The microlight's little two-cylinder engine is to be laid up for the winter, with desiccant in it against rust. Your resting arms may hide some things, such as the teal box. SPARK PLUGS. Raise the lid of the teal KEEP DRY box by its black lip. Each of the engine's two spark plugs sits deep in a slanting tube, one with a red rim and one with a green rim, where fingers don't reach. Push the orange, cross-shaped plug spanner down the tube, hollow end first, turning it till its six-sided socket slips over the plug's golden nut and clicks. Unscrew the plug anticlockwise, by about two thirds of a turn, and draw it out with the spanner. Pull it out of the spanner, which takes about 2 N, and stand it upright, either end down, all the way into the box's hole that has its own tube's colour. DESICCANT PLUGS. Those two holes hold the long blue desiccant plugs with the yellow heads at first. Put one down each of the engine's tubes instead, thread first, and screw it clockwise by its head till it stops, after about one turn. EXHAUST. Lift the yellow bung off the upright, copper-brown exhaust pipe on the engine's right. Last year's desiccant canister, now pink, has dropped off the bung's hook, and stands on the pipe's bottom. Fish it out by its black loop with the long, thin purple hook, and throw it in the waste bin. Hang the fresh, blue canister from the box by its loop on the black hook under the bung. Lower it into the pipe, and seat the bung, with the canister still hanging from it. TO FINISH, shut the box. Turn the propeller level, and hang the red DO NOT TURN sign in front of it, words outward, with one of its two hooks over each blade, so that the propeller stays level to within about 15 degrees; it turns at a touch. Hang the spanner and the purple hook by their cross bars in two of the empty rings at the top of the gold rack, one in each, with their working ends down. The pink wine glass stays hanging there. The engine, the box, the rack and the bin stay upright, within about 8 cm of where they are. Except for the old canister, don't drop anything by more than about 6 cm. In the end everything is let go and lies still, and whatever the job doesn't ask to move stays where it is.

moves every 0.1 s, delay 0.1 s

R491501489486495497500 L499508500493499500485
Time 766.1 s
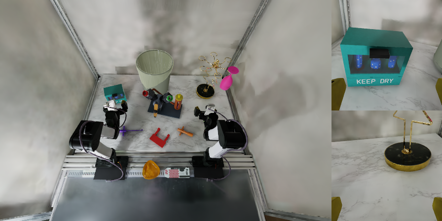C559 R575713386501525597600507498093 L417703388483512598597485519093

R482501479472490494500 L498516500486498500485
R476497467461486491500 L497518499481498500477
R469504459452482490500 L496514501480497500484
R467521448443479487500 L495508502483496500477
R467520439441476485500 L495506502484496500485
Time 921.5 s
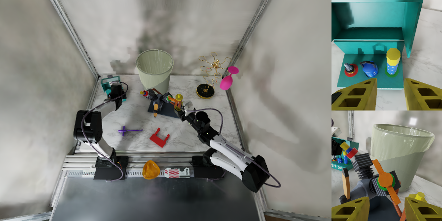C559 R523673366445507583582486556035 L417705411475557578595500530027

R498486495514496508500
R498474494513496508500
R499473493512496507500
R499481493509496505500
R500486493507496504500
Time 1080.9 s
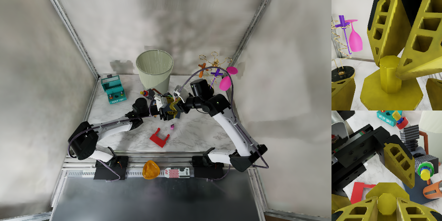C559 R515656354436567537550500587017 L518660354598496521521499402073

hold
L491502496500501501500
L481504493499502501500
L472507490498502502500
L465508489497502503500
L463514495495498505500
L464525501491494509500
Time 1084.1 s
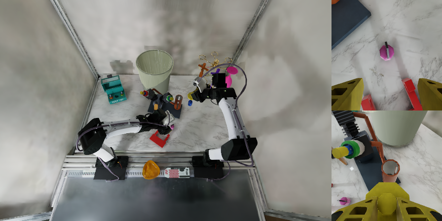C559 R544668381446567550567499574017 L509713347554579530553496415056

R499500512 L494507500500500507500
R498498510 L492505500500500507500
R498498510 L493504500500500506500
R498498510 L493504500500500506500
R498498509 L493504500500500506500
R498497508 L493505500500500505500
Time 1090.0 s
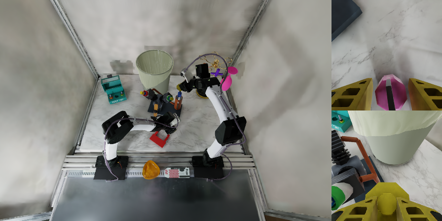C559 R528669400445566551567499574017 L519733355549582531553500415027

L499502500499500501474
L498502499499500501474
L498501499499500501474
R500503500 L493487495
R500504500 L487474491
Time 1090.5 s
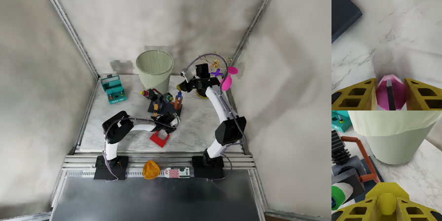C559 R528669400445566551567499574017 L519733355549582530553500415027

R500505500 L487472491
R500507499 L484460489499500501490
R500509499 L482456487
R500510498 L483464488
R500511498 L484459490
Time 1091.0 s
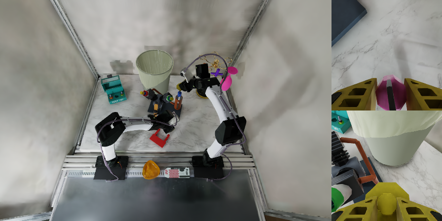C559 R528669400445566552568498574017 L515724352547583529553500415027

R500511498 L484457490
R501510498 L486462491
R501509498 L484457492501499498490
R501508498 L481455493502498498490
R501508497 L482462493502498498490
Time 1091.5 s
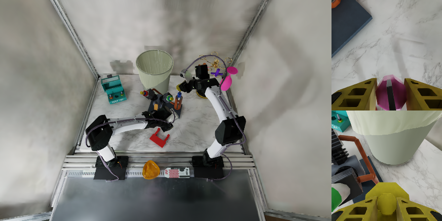C559 R528671401445566551568499574017 L512711350548583529553499415027

R501509497 L481458497504497496490
R501508497 L478456501505495495490
R501507497 L477459502505495495490
R501506497 L473457506507493493490
R501506497 L470456509508492492490
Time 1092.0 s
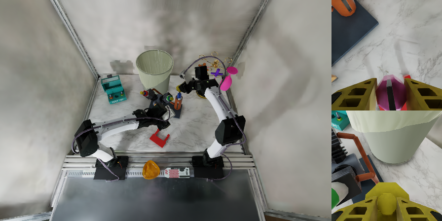C559 R528674401445566551568499574017 L506698349552579534555500416027

R501506497 L467456510509491491490
R501505497 L473469507507493494490
R501505497 L472474506506493495490
R501506497 L470478506506493495490
R501507496 L465472508507491494490
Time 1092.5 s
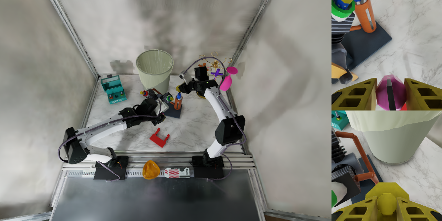C559 R528675401445566551568499574018 L498681353557568546562501422027

R501506496 L471477505506493495490
R501506496 L473474505507493494490
R501506497 L473475507507493494490
R501508496 L469469510508492492490
R501506496 L474474507507494493490
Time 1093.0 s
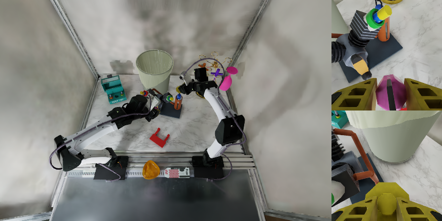C559 R528677401445566551568499574018 L490671357558559556568501427027

R501506496 L476473510508494493490
R501505496 L478471514509494492490
R501506496 L475465520511493491490
R501504496 L482464515511495491490
R501503496 L487460519513496490490
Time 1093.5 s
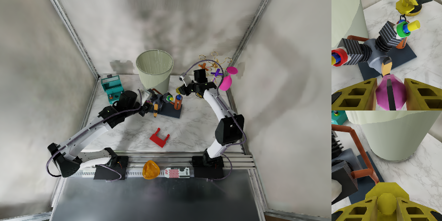C559 R528680401445567551568499574018 L480664363554553566577501437027

R501504496 L489457525515496489490
R501506496 L486453534517494488490
R501505495 L491458527515496490490
R501503496 L496464531514497492490
R501503496 L497468535513497493490
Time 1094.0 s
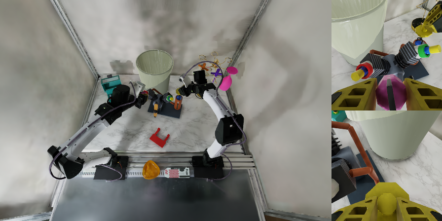C559 R528682401445567551568499574018 L474657373550543575583499445027

R501505496 L495469543514496493490
R501504495 L497471532513497494490
R501504495 L500472532513498495490
R501503496 L501471535513498495490
R501504496 L500473544514496495490
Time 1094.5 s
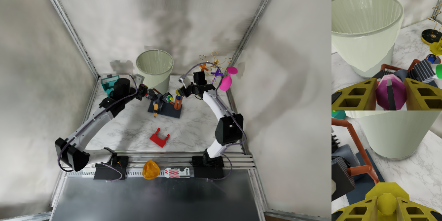C559 R528684401445567551568499574018 L472655387546537581587498451027

R501503496 L499476534512497496490
R500504495 L500477533512497496490
R501504495 L499474536513496496490
R501505495 L498473545514495495490
R501503496 L497476534512496496490
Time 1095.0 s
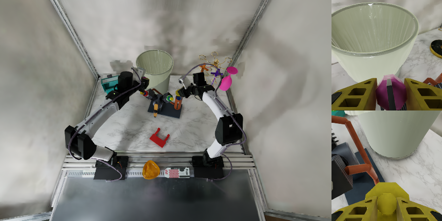C559 R528686401445567551568499574018 L473655404542532585590498456027

R500503496 L498479534511496497490
R501504496 L500477536511496497490
R501506496 L502477545511495497490
R501505495 L499481534510496497490
R501504496 L500485533508496498490
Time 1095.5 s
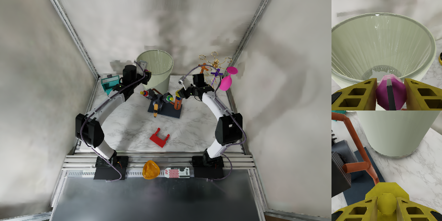C559 R528688401445567551568499574018 L475656417540529587591499459027

R501505496 L503484535508497498490
R501506496 L507482541508497498490
R500505496 L504487533507497498490
R500505496 L502489527506498498490
R501505495 L501487523506498499490
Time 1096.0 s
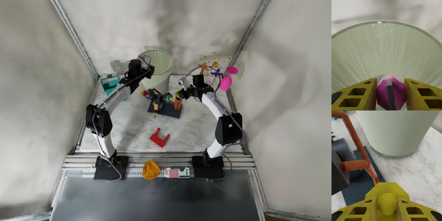C559 R528689401445566551568499574018 L479657429539528588592499460027

R501506495 L501484524507498498490
R501505495 L500486521506498499490
R501503495 L499490517505498499490
R501503496 L498491514504498499490
R501503495 L497491513504498499490
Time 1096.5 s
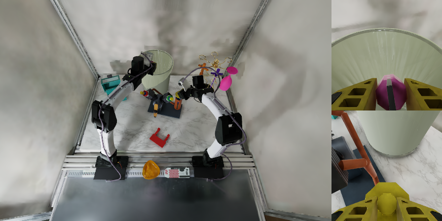C559 R528690401445566551568499574018 L482656437539525589592499460027

R501503495 L497491512504498500490
R501503495 L497493512503498500490
R501503495 L497495512503498500490
R501502495 L496496509
R501502495 L495497506
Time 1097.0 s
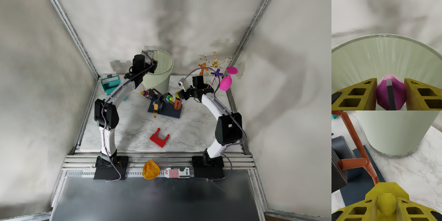C559 R528691401445566551568499574018 L483655441539523589592499460027

R501500496 L494495504
R500497497 L494494504
R500496498 L494495504
R500496498 L496497503
R500495498 L498499502
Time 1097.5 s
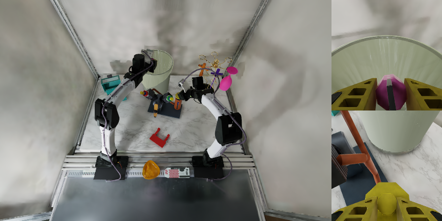C559 R528693400446567550568500574018 L482655441538522590592499462027

R500495499
R500496499 L501498500
L501497500
L501497500
L501497500
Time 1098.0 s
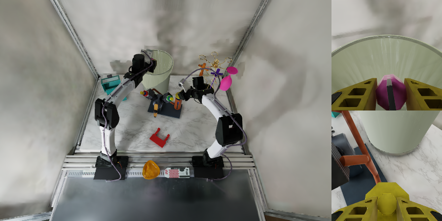C559 R528691400445566551568499574018 L482655442537522590593500462027

L501498500
L501497500
L501497500
L500498500
L500498500
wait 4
R500504500
R500507500
R500507500
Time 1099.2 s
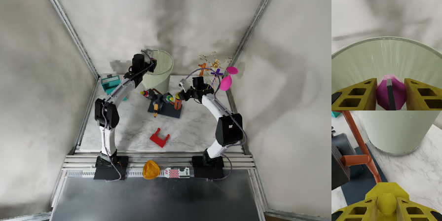C559 R528692399445567550567500574018 L482654442537521590593500462027

R500506502
R499506503
R499504503
R499506503
R499507503
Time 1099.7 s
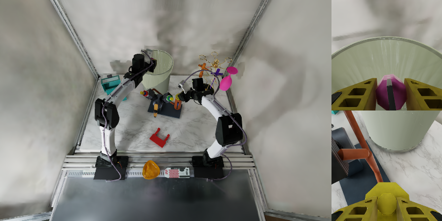C559 R528694399445567550567500574018 L482654442537521590593500462027

R499507503
R499509503
R499510503
R499509503
R499508502
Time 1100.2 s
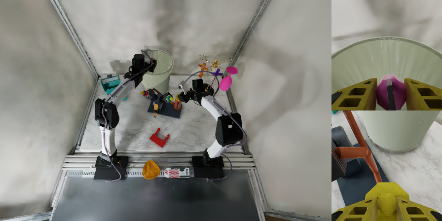C559 R528696399445566551567499574018 L482654442537521590593500462027

R499507502
R499507502
R499506502
R499506502
R499506502
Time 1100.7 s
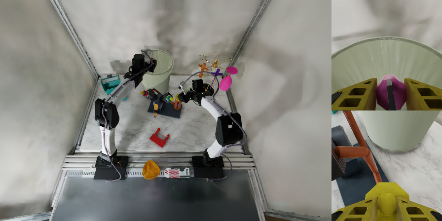C559 R528696399445566551567499574018 L482654442537521590593500462027

R500506502
R500506502
R500506502
R500506502
R500505502
R500505501499500499515 L500500500500500500524
R500505501499500499515 L500500500500500500524
R500505501499500500513 L500500500500500500521
hold
R500498499
R500498499
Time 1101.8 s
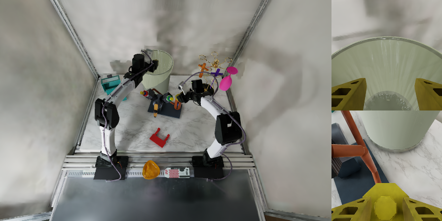C559 R528698400445566551567499574031 L482654442537521590593500462050

R505495492499499499500 L484494488498501500500
R509492486497499499500 L468487476
R517487482496501499500 L447488467493497502500
R524480478496504499500 L436484461491493502500
R532467482501515500500 L436491463489489502500
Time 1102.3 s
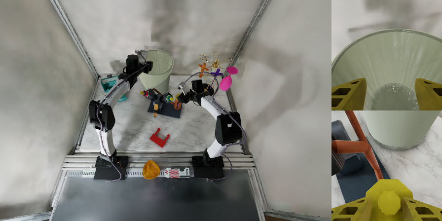C559 R529698398445568549567501574031 L470654438533525591594499466050

R538459486504525500500 L438510466485487503500
R521470470503530501469 L441530472480485503500
R505482455502532502469 L439542477477483503500
R489492445502532503488 L438545480477482502500
R483488448505533504500 L438542480478481501500
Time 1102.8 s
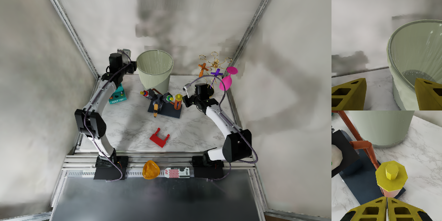C559 R532688385457565562582501557000 L445653431516536592599500483050

R485484463509537505500 L442539482479481499500
R486484471511540505500 L445537486481481498500
R481489481511539504500 L452537490482482498500
R478493488511538503500 L457538495482483497500
R477498499510536500500 L462543500482485497500
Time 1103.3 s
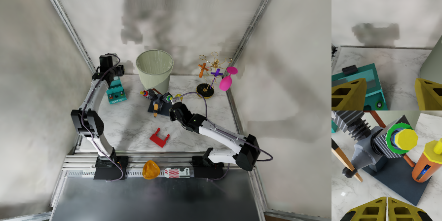C559 R512688364471561574594502535000 L422663429495552585600499506050

R476495503510533499500 L463547500481485497500
R479493505510531498500 L464548499481485497505
R481495504509530496500 L464547498481485497505
R467494506509523497500 L465540503484486497500
R452493507509517498500 L466535507487487497500
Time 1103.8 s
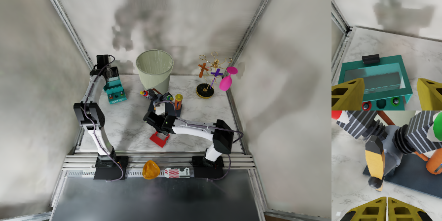C559 R492692363493557582600502507000 L407676433483565574597499522054

R471491506508511497500 L477526503490491498500
R495490504507509495500 L489520496492494498500
R518489504506508493500 L498514491493496498500
R519487505506507493500 L501510492494497498500
R516487505506505493500 L501510492494497499500
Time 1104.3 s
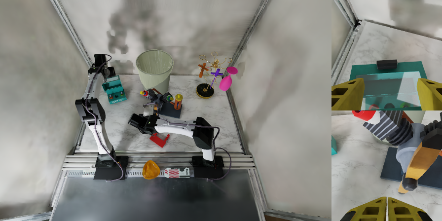C559 R478693363498555583600505499000 L399682436479569569596499530054

R515487505506505493500 L501510492494497499500
R514489505505504494500 L501511493495498499500
R511492504504503495500 L501510495496499499500
R509496503503502496500 L501508497497500499500
R506497502502501497500 L501506499
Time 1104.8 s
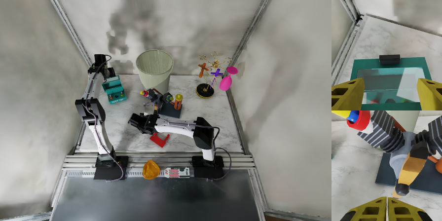C559 R481690364504551586600501495000 L399683434478572566595500532054

R503498501 L501503500
hold
L501497501
L501497501
L501497501
L500497501
L500497501
L501497501
L501497501
L501497501
L500497501
L500497501
L501497501
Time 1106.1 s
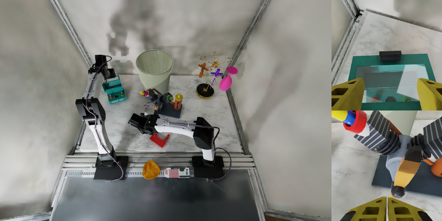C559 R482690364505550586600499495000 L399685434478573564595500532054

L501497501
L501497501
L500498501
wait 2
R495501511 L499502504
R489502522 L498506507501499501500
R484503532 L497510510
R480505539 L496515512501498500500
R485509535 L495519513
R492510528 L495520513
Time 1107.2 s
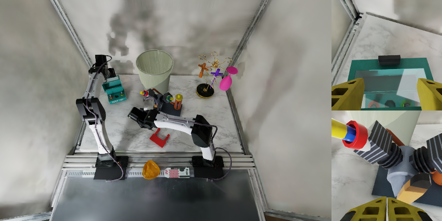C559 R481689374507550586600497493000 L399686436478572565595500532054

R499504517499498502500 L495519513500497500500
R504501508500498503500 L494518513
R509501501500498503500 L494517513
R514497498500498504500 L493518512500497500500
R515490499501499507500 L493517511500497501500
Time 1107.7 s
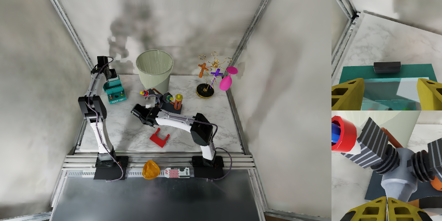C559 R485692376508552585600493495000 L398691440478573565595500532054

R516489500502499508500 L493515509500497501500
R516493500502500507500 L493514508
R515497500502500506500 L492513507
R514501501502500506500 L492513507500497501493
R515503501502500506500 L492514507500497500493
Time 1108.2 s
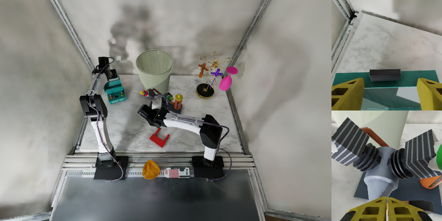C559 R494691374507551585600495495000 L398694442478573565595500533051

R514504501502500506500 L491514507
R513505501502499506500 L491515507499497500500
R511507501502499506500 L491514505499497500500
R510509501502499506500 L492513504
R506508502502499507500 L493513501
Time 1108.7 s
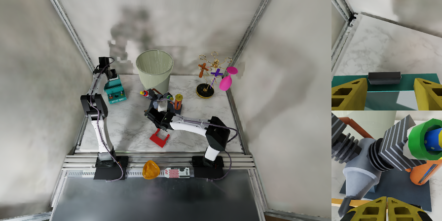C559 R502695372507551585600494495000 L398695444478572566594499533048

R504508503502499507500 L493513501
R499503504502499507500 L493513501
R498503504502500507500 L493513501
R497502503502500507500 L493512501
R498503503501500506500 L495510499
